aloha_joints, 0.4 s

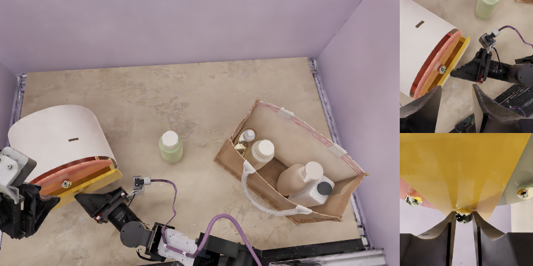R joints 73 136 74 65 27 93, 225 273 138, 70 71 4, -3 9 -100, 22. L joints 7 62 95 -82 28 27, 207 267 345, 63 -38 -67, -50 -86 2, 40. Camera 139 2 852, 35 -6 -93, -2 -100 5
[0.130, 1.084, 1.662, -1.431, 0.487, 0.472, 0.45, 1.270, 2.366, 1.286, 1.136, 0.479, 1.628, 0.25]

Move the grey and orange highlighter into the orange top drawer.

[0.130, 1.084, 1.662, -1.431, 0.487, 0.472, 0.45, 1.264, 2.340, 1.247, 1.132, 0.484, 1.609, 0.00]
